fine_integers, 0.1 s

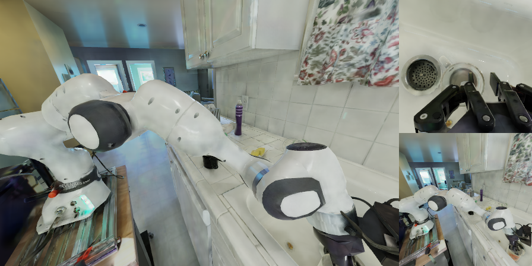R 558 -654 129, 10 -41 -91, -98 -21 -1, 32. Camera 215 -601 585, 46 80 -38, 85 -52 -7
55829,-65361,12921,22027,-17834,4938,3160

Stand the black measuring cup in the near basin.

55113,-63395,17224,21780,-18718,4142,3193
